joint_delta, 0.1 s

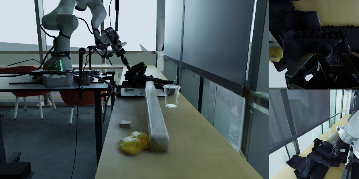R joints 82 44 -60 -146 -50 206 89, 461 204 153, 46 0 -89, -1 100 0, 35. Camera 512 -1566 365, 0 98 -22, 100 0 0

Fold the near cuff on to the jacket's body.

R500500500500500500500473
